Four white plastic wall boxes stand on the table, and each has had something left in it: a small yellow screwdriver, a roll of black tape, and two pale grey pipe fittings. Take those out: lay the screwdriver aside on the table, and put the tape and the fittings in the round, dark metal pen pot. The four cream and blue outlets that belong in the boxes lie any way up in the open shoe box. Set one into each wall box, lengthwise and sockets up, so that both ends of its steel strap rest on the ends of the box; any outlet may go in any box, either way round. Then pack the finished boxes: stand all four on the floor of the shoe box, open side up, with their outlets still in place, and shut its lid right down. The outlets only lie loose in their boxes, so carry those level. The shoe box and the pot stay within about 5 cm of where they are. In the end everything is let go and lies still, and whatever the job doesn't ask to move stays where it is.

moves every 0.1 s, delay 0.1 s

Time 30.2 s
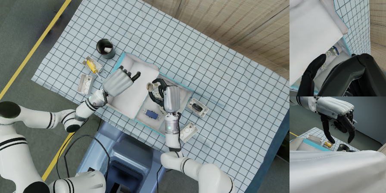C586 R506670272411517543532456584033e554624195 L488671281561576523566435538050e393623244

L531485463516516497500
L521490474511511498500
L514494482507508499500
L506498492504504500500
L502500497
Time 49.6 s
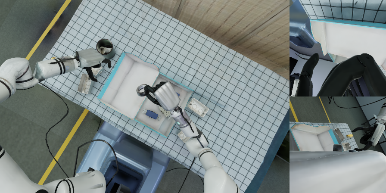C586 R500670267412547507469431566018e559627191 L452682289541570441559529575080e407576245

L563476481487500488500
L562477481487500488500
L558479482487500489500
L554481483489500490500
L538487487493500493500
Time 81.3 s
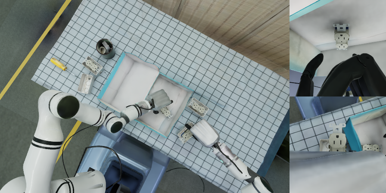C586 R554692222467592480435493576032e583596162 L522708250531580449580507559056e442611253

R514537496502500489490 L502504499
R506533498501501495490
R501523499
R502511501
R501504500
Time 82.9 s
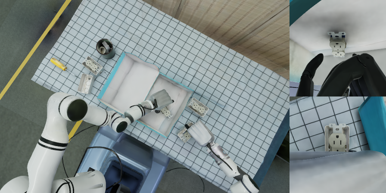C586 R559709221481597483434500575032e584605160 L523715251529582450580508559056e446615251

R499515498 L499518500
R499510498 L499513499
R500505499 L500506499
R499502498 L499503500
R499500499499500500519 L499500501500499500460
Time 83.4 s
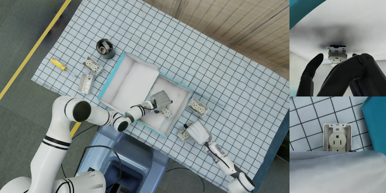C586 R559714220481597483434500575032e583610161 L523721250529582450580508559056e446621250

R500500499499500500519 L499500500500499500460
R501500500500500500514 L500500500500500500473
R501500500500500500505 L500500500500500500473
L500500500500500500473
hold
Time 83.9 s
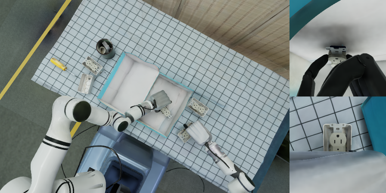C586 R559714220481597483434500575039e583609161 L523721250529582450580508560033e446620250

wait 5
R500489500 L500489500
R500477500 L500479500
R494475495496500504500 L502460502
R486480488491500508500 L503446502
R485490486491499507540 L503438503
R488498488493499505540 L502438503
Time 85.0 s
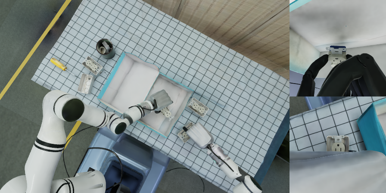C586 R555705217473593474434502575048e583601162 L522705250528581449579510560033e446607252

R494501493496499503520 L486456506500490500490
R498500498499499501506 L472474509500481502490
L458491511499475504490
L455496513500472504490
L452499513499471504490
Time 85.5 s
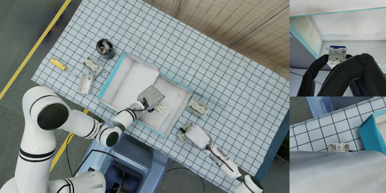C586 R553705214470590469433503574076e583600163 L509691254539582459558513580033e445590250

L454499511499471503490
L454500512500471503490
L454500511500472504490
L453500512500472503490
L452501513500471502490
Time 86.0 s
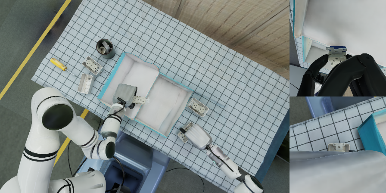C586 R553705214470590469433503574076e583600163 L483691261550585482507516598033e447593250

L450503513501471502490
L451503513502470501490
L450503513502470501490
L449504514502471500490
L448504515503470500490
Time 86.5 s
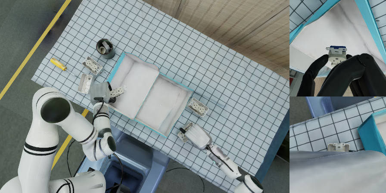C586 R553705214470590469433503574076e583600163 L457692267550586511456514588033e442598253

L446504515504470500490
L447504515505470499490
L446504515505469499490
L447505515505470499490
L447505515505470499490
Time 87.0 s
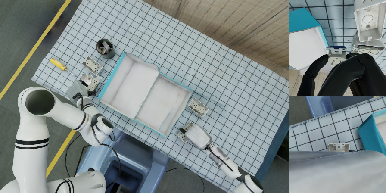C586 R553705214470590469433503574076e583600163 L430695274536583542416509554033e430603255

L462518510503479499490
L478530507502487499490
L492531502500495499490
L497524500
L499512500
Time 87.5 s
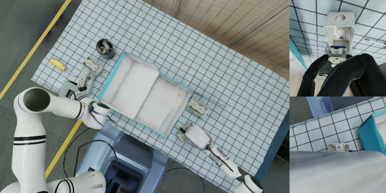C586 R553705214470590469433503574076e583600163 L417705278525581553405509531033e423611255

L499504500
hold
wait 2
R500503500504500496500 L499503500
R500506500508500492500 L499506498
R501510500510502489500 L499513498
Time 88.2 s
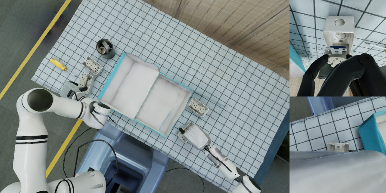C586 R552706214475593473432502573076e583601162 L416708278525581553405509531033e423614255

R502513500512502486500 L499518499
R500517498506503493500 L500515499
R500521498501503499500 L500510499
R502517501 L500505501
R500513500 L499502500
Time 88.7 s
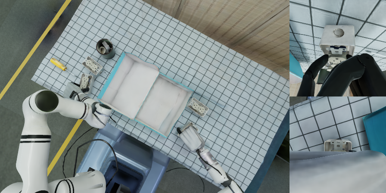C586 R552714214489598486433503574076e585608153 L416714278525581553405509531033e424618254

R501506500500501500460 L500500500500500500520
R501502499500501500460 L500500500500500500520
R502501499500501500460 L500500500500500500515
R502500500499501500460 L501501500500500500505
R502500500499501500460
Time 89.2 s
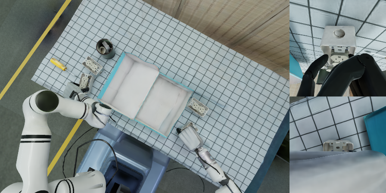C586 R552716214489598486433503574059e585611153 L416714278524581553405508531040e424619254

R502501500500501500460
hold
hold
hold
hold
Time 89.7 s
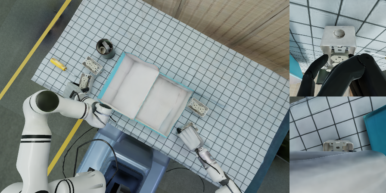C586 R552716214489598486434503575059e585610153 L416714278524581553405508530040e424618254

hold
R501489500 L501490499
R500478499 L501479499
R498462501501502500490 L499475500498498504500
R497452501501504500490 L498477499495497508500
R494445500501510501490 L499488499494496507540
R491442498500515500490 L499497500495496506540
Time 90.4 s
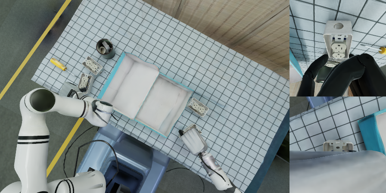C586 R551700213489598487438503578059e585598150 L415706276517586548404504528050e425614255

R477456508500511501490 L500500500498498504520
R466473518500505502490 L502500500500500501506
R453489528499499503490
R445498536499495503490
R446501535499494503490
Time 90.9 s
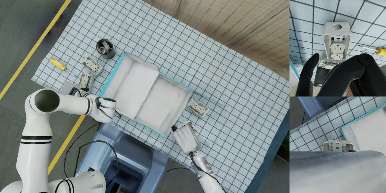C586 R536685222489599488444504583059e583589152 L415705276512588545403500526078e427614255

R452502532500494502490
R467501524501496501490
R478500515501497500490
R490500507
R496499503
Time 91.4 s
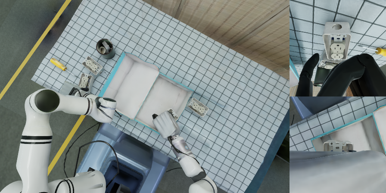C586 R519687233488598486438503578059e577592174 L415705276512588545403500526078e427614255

hold
R499498501
R499498501
R499498502
R500499501
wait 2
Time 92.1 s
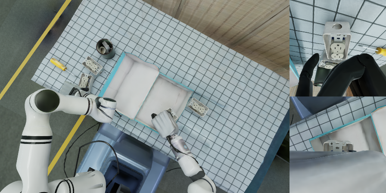C586 R518686234488598487437503578059e576592175 L415705276512588545403500526078e428614255

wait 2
R500512500 L502503506495500502500
R499524499 L504506511489500503500
R501533489 L508510517486499503500
R503534483 L508513520483498504500
R503537488 L507518515490498502500
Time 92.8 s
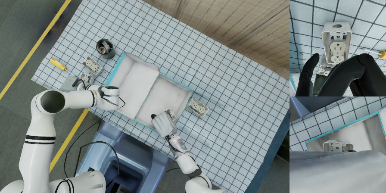C586 R518696232488598487437503578059e577601175 L416708280507596527404500527079e431616254

R501537496 L504522507
R499534499 L501520498
R498532498 L499515499
R498522499 L498508499
R499514499 L498503499
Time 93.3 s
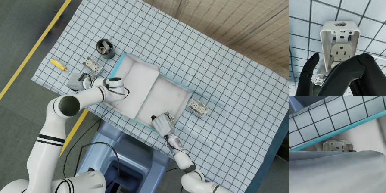C586 R519713230488598487438503578059e577617173 L418716283506597522403500525079e437624251

R499506500 L498501499
R499502499 L498501499
R499500499499501500517 L498501499499500501460
R499500499499501500517 L498501499499500501460
R500500500500500501511 L499501500500500500460
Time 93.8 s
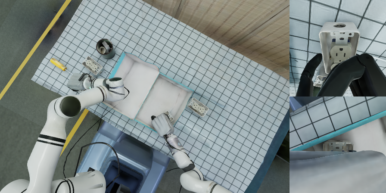C586 R519715230488598487438503578061e577620173 L418716283506597522403500525060e438625251

L500501500500500500460
L500501500500500500460
L500500500500500500460
hold
hold
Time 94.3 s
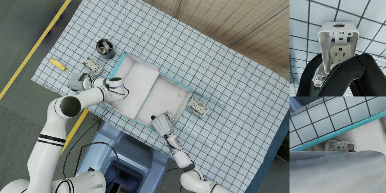C586 R519715230488598487438503578063e577619172 L417716283506597522403500525058e438625251

hold
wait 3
R500490500 L500489500
R500479500 L500478499
R499461502 L506466500500504500490
R500449501 L514461499500509500490
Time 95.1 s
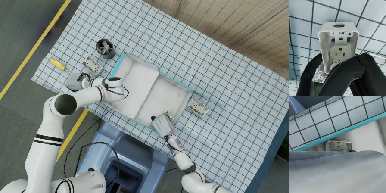C586 R519709229487598486438503578063e578614173 L418711282506598521404501526058e436620252

R510455510497508502500 L531462496501520500490
R520467517494515504500 L544465493501528501490
R529479523491521506517 L551467491500532500490
R532487525489524508516 L551466492501532500490
R536493525490526508510 L550466492501532500490
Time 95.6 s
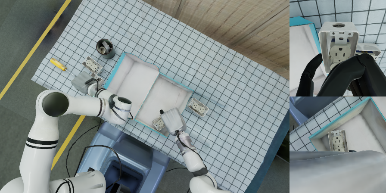C586 R528692236476595481458508590072e576593175 L436694279514598517422501563058e439606254

R535496522492525507500 L551467492501532500490
R537502516496526507500 L551467492501532500490e521469490
R539506512498527507500 L552469492501532500490e519468489
R543514506502527507500 L553476492501532500490
R544518503505527505500 L554483491501532499490
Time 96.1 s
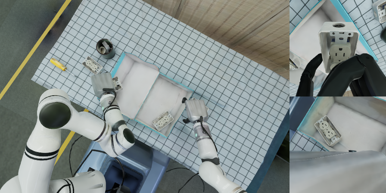C586 R547691246455589490502512599076e574590176 L462680274521598506468501595059e448593250

R545523498506528505500 L556493489501532499490
R545522499508528505500 L557501490501531499490
R542522498508526504500 L556508489500531500490
R537520498507523503500 L557512488500531500490
R525514499505516502500 L556513488500531499490
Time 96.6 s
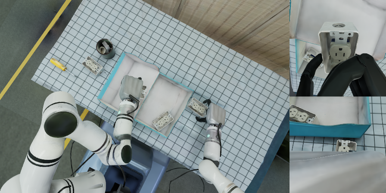C586 R570702246450583525548502588076e579606172 L490679269521598494525501597059e453590247

R517509499503511501500 L557513489500531499490
R506504500501505501500 L551512491501528500490
R501502499 L547512492500526499490
L533509495500518499490e495508504
L521505498500511500490
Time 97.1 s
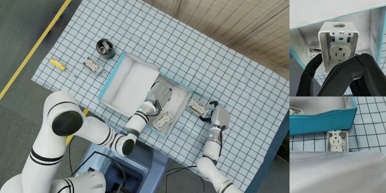C586 R576705246453581535559500580076e579612171 L517686263516597484569500572059e453592247

L510502500500505500490
L505498501
L501498502
L501498502
L501498502
L501498502
L501498502
L501499501
hold
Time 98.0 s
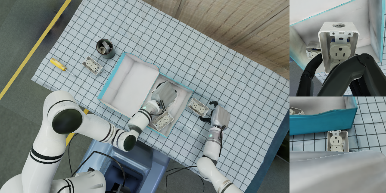C586 R576705246453581535560500580076e579612171 L520687262515597483574501567058e453594248

hold
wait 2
R500509500 L502512498
R500519500 L503524497
R501524498 L495534499
R501524498 L489537504
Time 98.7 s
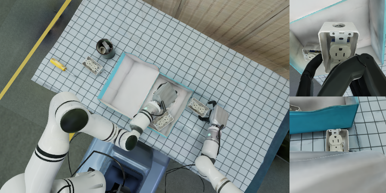C586 R576710246453581535559500580076e579616171 L522692262516597483574499567058e454599248

R501518498 L490539504
R500513498 L495540501
R501506499 L498537498
R501502499 L498535498
R502501499 L498525498
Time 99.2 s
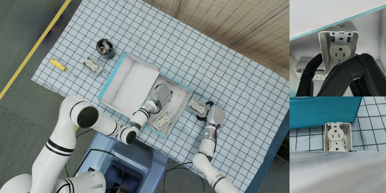C586 R575716246453581535559500580076e577622171 L520710263516597484574499567058e455613247

R502501499 L497517498
R501501499 L499507500
R501501498 L498503500
R501500499500500500460 L499501500500499500519
R501500500500500500460 L499501500500499500519
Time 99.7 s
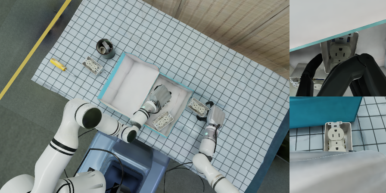C586 R576716246453581535559500580068e577622171 L519715263515597484574500567059e455619246

R501500500500500500460 L499501499500500500514
R501500500500500500460 L499501499500500500505
R500500500500500500460
R500500500500500500460
hold
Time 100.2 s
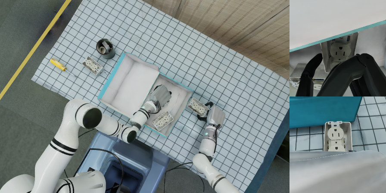C586 R576716246453581535559500581059e578621171 L519715263515597484574499567065e455618246

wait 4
R500488500 L500488500
R500476500 L500477500
R500462494501497499490 L503455502
R498456486501493499490 L502441502
R496454468501486500490 L483450512500500498500
R494455455501480500490 L462468521500499497500
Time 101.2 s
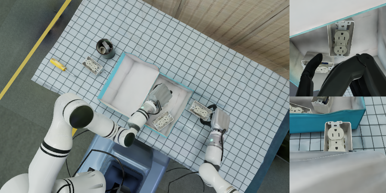C586 R574701241450581531553500585059e581607165 L517699263515597483574500568065e451605249

R489461453499477499490 L442486529499497498516
R485464460499476498490 L437492531499498498516
R474472477500475499490 L433496531499497498510
R469480488500475498490 L433498531499496498500
R457490507501473499490 L434503531499496497500
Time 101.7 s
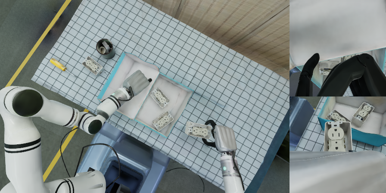C586 R565683223441580509515501599059e584587143 L490692276522596482571497570078e423596254

R452497520501473498490 L433507531499496497500
R443502530501472498490 L432513532498495497500
R439504535501472499490 L433516532498495496500
R438506536501472499490 L433519532498495496500
R439506536502471498490 L432522531498494496500
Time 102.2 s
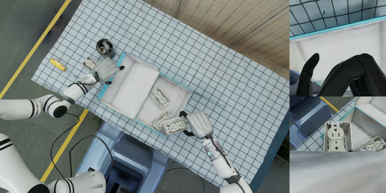C586 R539683234442580481470501595059e583592155 L459696291533592479566494575079e395598247

R443506533502472498490 L437522529499494496500
R446506530502473498490 L442521527500495497500
R460505520502480498490 L459516519500498498500
R472503512502486498490 L473511512501499499500
R487502505500494500490 L489504506
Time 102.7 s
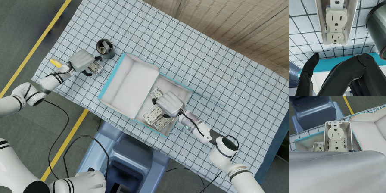C586 R515686249455581462436500577059e570593184 L433705302543588478558491581079e386607242

R494499501 L496502502
R498500500
R497499501
R497499500
R497499499
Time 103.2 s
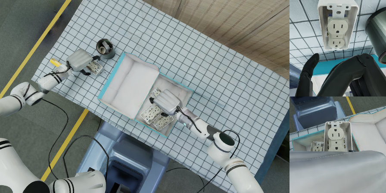C586 R513687250457581461433500574059e567593187 L432706303544588479558491581079e385609242

R497499500
hold
hold
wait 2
R500511500 L500509501
R500524500 L500518501
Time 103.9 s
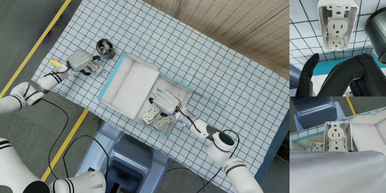C586 R512687250457581461433500574059e567595188 L431707304543588480558490581079e386610242

R496533497 L500524499
R491535496 L500524498
R493536497 L500519498
R499537498 L500513498
R502535498 L499507499
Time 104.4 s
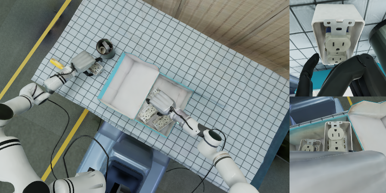C586 R510703250456581461433499574059e566608190 L432716304543588480558490581079e388619242

R501533497 L499503499
R500523498 L499501499
R500515497
R501506499
R502503498
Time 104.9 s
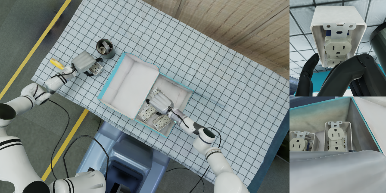C586 R510715249456581461433500574059e563619190 L432717304543588480558490581079e388621242

R501502499500500499517 L499500499499499500460
R501502499500500499517 L499500499499499500460
R501501499500500500512 L499500500500500501460
R501500499500500500505 L499500500500500501460
R502501499 L499500500500500500460
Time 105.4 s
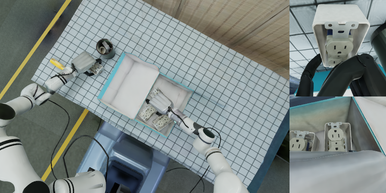C586 R510715249456581461433500574063e562619190 L432717304543588479558491581059e388620242

R502501499 L500500500500500500460
R502501500
hold
hold
hold
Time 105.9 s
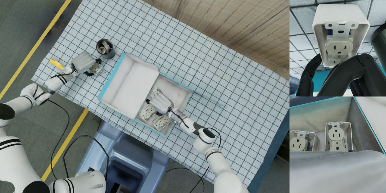C586 R510715249457581461433500574063e563619190 L432717304543588479558491581059e388619242

hold
R500489500 L500489500
R500477500 L500477500
R500457502 L506461501
R500444502 L513452499
R519452495501504500500 L526445494501502499490
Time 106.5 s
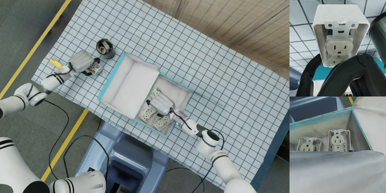C586 R510704248457581460433501574063e566609188 L433707302542588479558492581059e387609242

R537466486501508500500 L534442490
R554481477499512499500 L541443487500503499490
R558484476500512500500 L543446486500503499490
R560487474500512500500 L548459484500503499490
R561488472500512500500 L552470482500503499490
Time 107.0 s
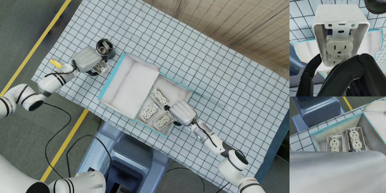C586 R532689239452581468445500584063e577593174 L450682296541588478561492579059e390586242

R560488472500512500500 L559485478500503499490
R560488472500512500500 L563495477500503498490
R560487472501512499500 L567504473498503497490e538512523
R560487472501512499500 L567508474499503498490
R555488474500511500500 L568509473499503499490
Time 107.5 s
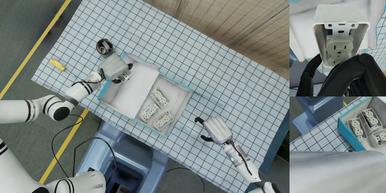C586 R564683225446582479465500594063e582586158 L479678286540588476564491576059e405584248

R550489476500509500500 L568509473499504499490
R535492483500506500500 L568509473500504499490
R523495489500504499500 L568508475500503499490
R508497496 L569507474500503499490
R503499499 L569507474501504499490
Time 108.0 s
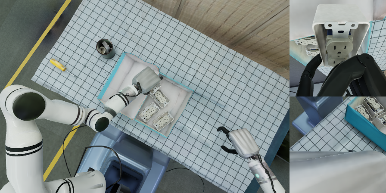C586 R583679216444582486477501597063e582584151 L511684274539588473568492573059e433592253

L564507475501503498490
L559507477500503499490
L542505484
L529502489
L513501496
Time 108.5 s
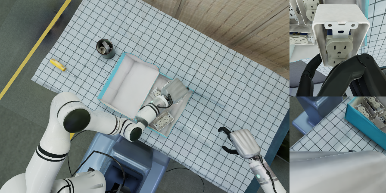C586 R583679216445582486477501597063e582584151 L537687264538588472571492570059e455599248

L506499498
hold
L501499500
L501499500
L501498501
L501499500
